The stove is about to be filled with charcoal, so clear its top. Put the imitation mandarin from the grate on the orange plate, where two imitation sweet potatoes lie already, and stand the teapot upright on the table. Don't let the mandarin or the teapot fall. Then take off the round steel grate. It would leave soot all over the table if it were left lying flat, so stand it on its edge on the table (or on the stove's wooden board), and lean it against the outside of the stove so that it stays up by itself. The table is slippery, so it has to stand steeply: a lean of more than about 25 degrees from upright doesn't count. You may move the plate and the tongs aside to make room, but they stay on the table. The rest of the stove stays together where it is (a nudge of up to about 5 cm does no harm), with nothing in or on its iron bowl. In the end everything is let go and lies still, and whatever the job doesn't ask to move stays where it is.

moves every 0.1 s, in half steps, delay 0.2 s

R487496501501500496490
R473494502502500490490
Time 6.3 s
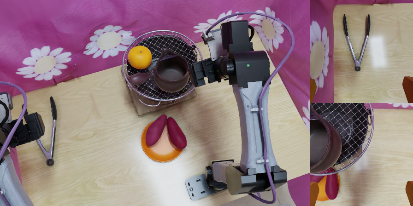C569 R541700357486589543594499533093 L411700312488589543595498531093

R454488504506500485475
R453482510508504481480
R460474511511508480489
R483476511509512486500
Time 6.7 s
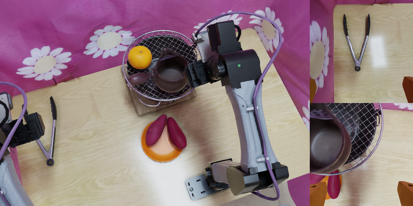C569 R532700357488590542592494539065 L411700312488589543595498531093

R494478509509512488480
R497482503507512487480
R493480505507510487490
R489482502505508489500
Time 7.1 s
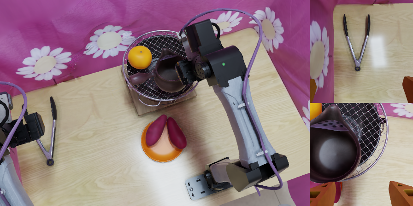C569 R528699358493589546591487538050 L411700312488589543595498531093

R494484501504508491500
R496486501504508491500
R496484499504508491500
R496484501504508491500
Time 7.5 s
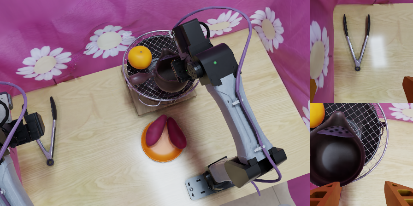C569 R525698359497588547591483538045 L411700312488589543595498531093

R502486500504508493500
R506488499504508493500
R511490498503508495500
R511488498503506497500
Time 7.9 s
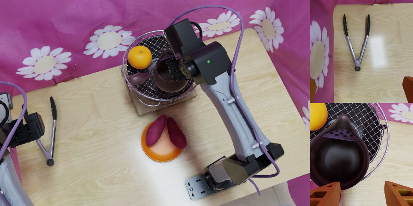C569 R523697359500588548591480537045 L411700312488589543595498531093

R511488498503506497500
R509488498503504497500
R508492500
R504496499
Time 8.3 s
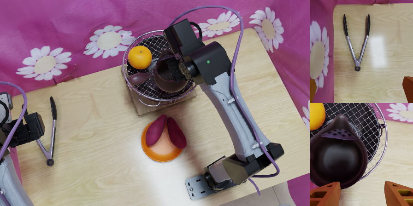C569 R523696359502587549591478536045 L411700312488589543595498531093

hold
hold
hold
hold
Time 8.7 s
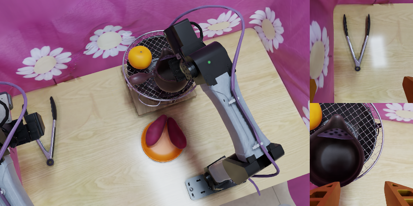C569 R524696359503587549591477535045 L411700312488589543595498531093

hold
R500518510
R502534519
R501556531
R500562537
R501550541507498506500
R498528534509498506500
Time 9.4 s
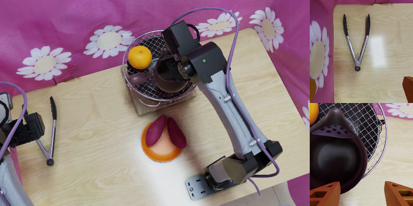C569 R524702360505589546591476535045 L411700312488589543595498531093

R495518530510496509500
R496516526510494509500
R499522522506494508500
R497516520506494508500
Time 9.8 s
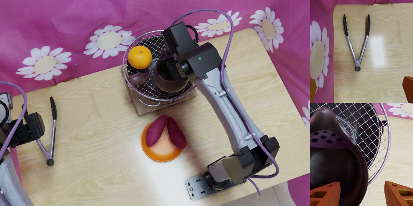C569 R524709365507588546591476534045 L411700312488589543595498531093

R496510518506494508500
R494512515505494507500
R497516514505494507500
R497518514503496507500
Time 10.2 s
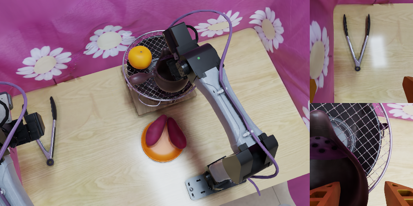C569 R524712367506588547591476534045 L411700312488589543595498531093

R497514512503496507500
R496508507503494505500
R497508505503494505500
R497508503501494504500
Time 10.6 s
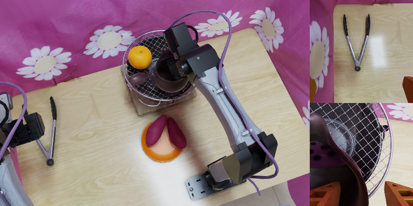C569 R524713368506587548591476533045 L411700312488589543595498531093

R500508502501496504500
R500506502501496504500
R500506500501496504500
hold
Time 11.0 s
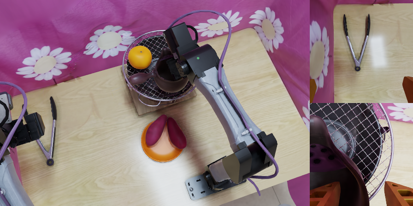C569 R524714369505587549591476534045 L411700312488589543595498531093

R499494496
R499492494
R501494496
R501498496
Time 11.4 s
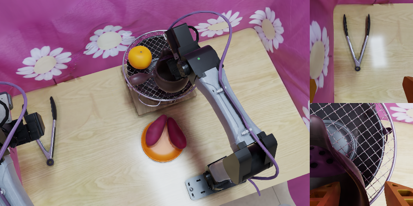C569 R524715369503587549591477535045 L411700312488589543595498531093

hold
hold
hold
R500502498498500500460 L517500514502508500500
R500502498498500500460 L535500528502516500500
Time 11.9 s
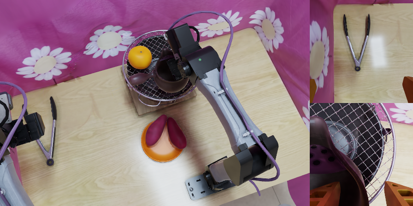C569 R524714369502587549591478535045 L411700312488589543595498531093

R500502498498500500476 L555500547504524499500
R507506497497502495490 L563500557506526499500
R508508500497502495490 L565500566508526500500
R508508500497502495490 L542500549506516499500
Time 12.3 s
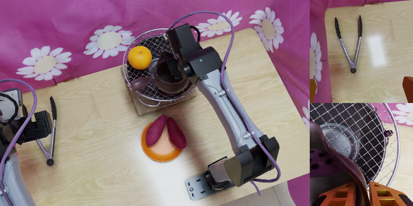C569 R523713369500587550591480536011 L417700315492589545598498521093

R508508500497502495490 L540498550508516500500
R508508500497502495490 L545496555508518500500
R506508499497502495490 L560496567510526500500
R506508499497502495490 L545494553508518500500
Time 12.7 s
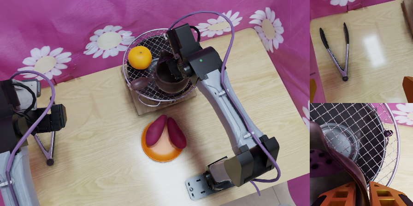C569 R523713369500587550591480536010 L427701323499588547600498506093

R506508499497502495490 L543488555511518498500
R506506499497502495490 L550480559513520499500
R506506501 L566478571515528497500
R506506501 L551482557513522499500
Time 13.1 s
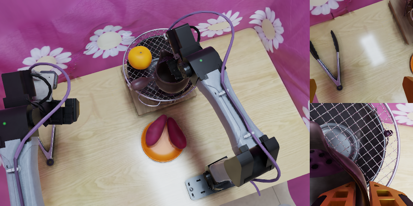C569 R523713369500587550591479536010 L435702330505588547600498495093

R508498502 L551484555513522497500
R512492501 L558482559515526497500
R516486500 L574478570515534497500
R515486499 L557482556513526497500
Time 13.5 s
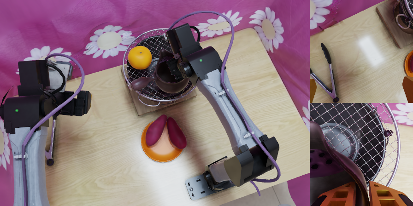C569 R523713369500587550591479536010 L442703337509587548599497485093

R519474498 L556484558513528497500
R519462498 L561484557513530497500
R521454497 L574480564515534497500
R511454498505496503490 L561484555513530497500
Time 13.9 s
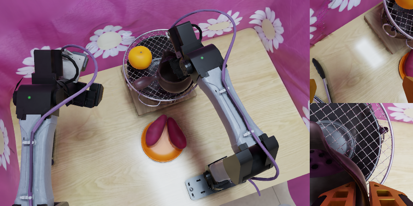C569 R526713369504588548591478534010 L450703344516586549596497473093

R500450502508494508490 L551486547511526496500
R490446506512492511490 L544482541511522496500
R489444512515494514490 L546482539511522496500
R484442515517494516490 L545486535511522498500
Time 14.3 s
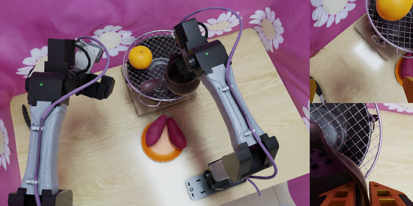C569 R532712367510590542590474534010 L458702351522584549593498462093

R482440516518494519490 L538488529509520498500
R479442520520494519490 L533488528509516498500
R477444519520494519490 L529486525509514496500
R475446519520494519490 L530488523507514495500
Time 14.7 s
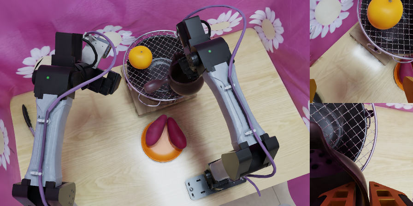C569 R534710366511591541590473535010 L462702355526583549589499455093

R475446519520494521490 L530488523507514495500
R475446519522494521490 L531488526507516495500
R473448518520494521490 L527490518507514497500
R471450520520494521490 L521490515505512497500
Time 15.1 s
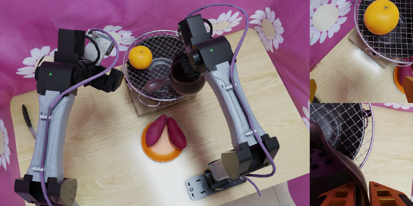C569 R535709366512591541590473535010 L464702357527583549588499453093

R469450520522494521490 L516492510505508497500
R469452520522494521490 L516492510505508497500
R469454520522494521490 L515494507505508497500
R469454520522494521490 L515494507503508497500
